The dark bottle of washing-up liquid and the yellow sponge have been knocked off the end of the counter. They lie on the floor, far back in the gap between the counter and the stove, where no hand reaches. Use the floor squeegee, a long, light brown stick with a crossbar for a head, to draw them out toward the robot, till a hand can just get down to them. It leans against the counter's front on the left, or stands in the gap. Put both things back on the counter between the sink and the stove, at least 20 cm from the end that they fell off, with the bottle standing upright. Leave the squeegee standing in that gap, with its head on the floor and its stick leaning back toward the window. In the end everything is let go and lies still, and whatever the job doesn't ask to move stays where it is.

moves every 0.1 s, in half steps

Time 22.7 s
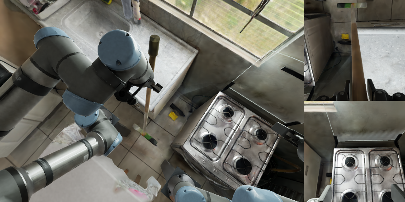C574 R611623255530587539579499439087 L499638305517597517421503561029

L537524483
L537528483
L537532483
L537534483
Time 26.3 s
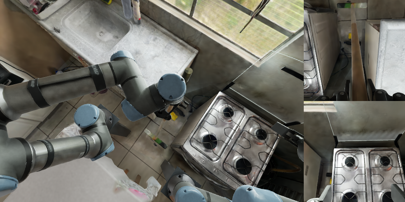C574 R611623255530587539579499439087 L527670298517597516421504561029

L507514496
L507512496
L507512496
L505512497
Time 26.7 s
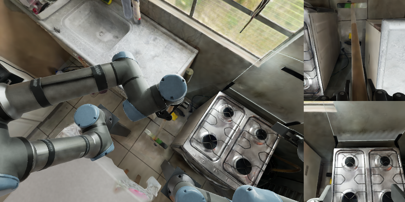C574 R611623255530587539579499439087 L528671298517597516421504561029

L505510497
L505510497
L505510497
L505510497
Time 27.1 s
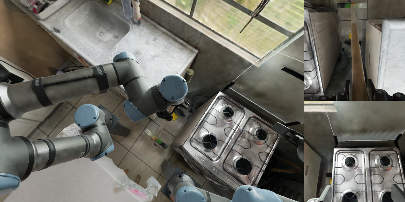C574 R611623255530587539579499439087 L529672298517597516421504561029

L505510497
L504510495
L504510495
L504510495
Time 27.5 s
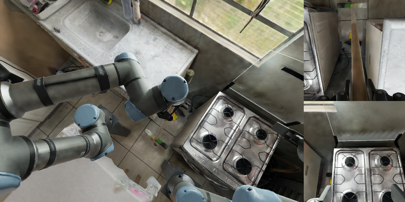C574 R611623255530587539579499439087 L529673298517597516421504561029

L502508496
L502508496
L501506497
L501506497
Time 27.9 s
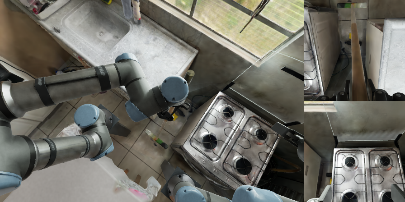C574 R611623255530587539579499439087 L530674298517597516421504561029

L501504497
hold
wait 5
L507500510498500501490
L515502519
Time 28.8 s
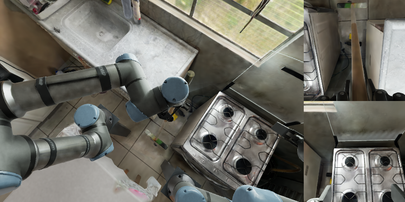C574 R611623255530587539579499439087 L530674297517597516421503561029

L521504529
L527504537
L531504540
L532504541499500503490
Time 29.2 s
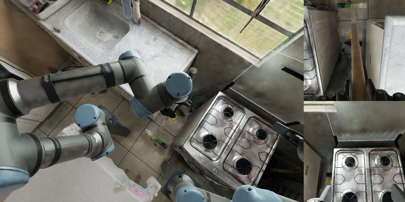C574 R611623255530587539579499439087 L533675301516598515421503561029

L524502532
L524502532
L524502532
L526504536
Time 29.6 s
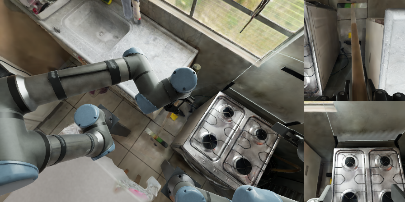C574 R611623255530587539579499439087 L536676305515598515421503561029

L530504538
L532502541
L532502541
L532502541
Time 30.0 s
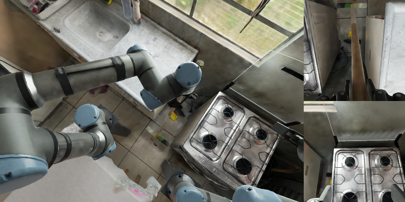C574 R611623255530587539579499439087 L539676309514598515421502561029

L532502541
L532502541
L532502541498500501490
L532502541
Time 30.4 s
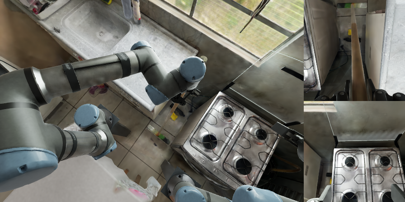C574 R611623255530587539579499439087 L543677314514598515421502561029

L532502541
L530502542
L530500542
L530500542
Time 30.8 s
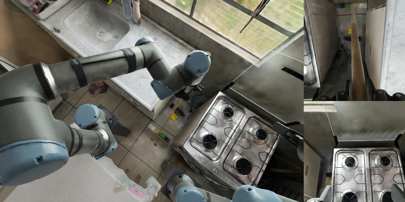C574 R611623255530587539579499439087 L546677318514598514421502561029

L528500539
L531500540
L531500540
L532500541
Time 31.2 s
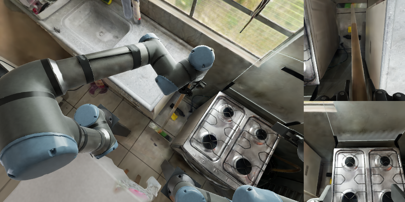C574 R611623255530587539579499439087 L550677323514598514421502561029

L532500541
L530500542
L530500542
L530500542
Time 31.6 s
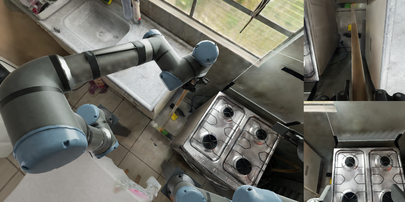C574 R611623255530587539579499439087 L553678328514598514421502561029

L528500539
L528500539
L530500538
L531500540
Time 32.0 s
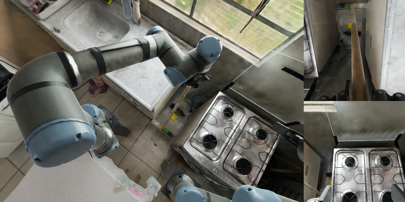C574 R611623255530587539579499439087 L557678332514598514421502561029

L531498540498500501490
L530500542
L530500542
L530500542
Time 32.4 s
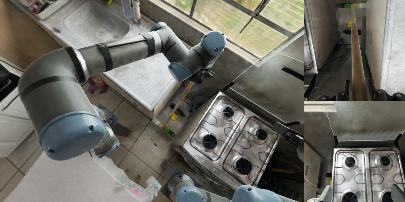C574 R611623255530587539579499439087 L560678337513598513421502561029

L527500537
L527500537
L527500537
L528500539
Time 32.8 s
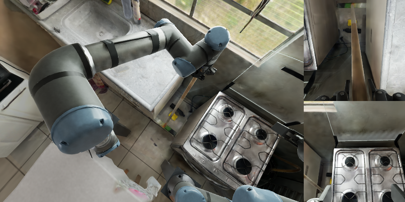C574 R611623255530587539579499439087 L564678341513598513421502561029

L529500541
L530500542
L530500542
L530500542
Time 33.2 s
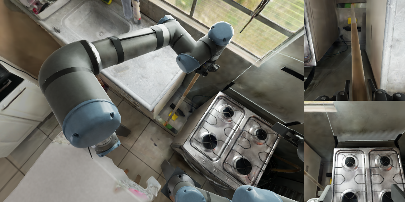C574 R611623255530587539579499439087 L567678346513598513421502561029

L527500537
L527500537
L528500539
L529500541
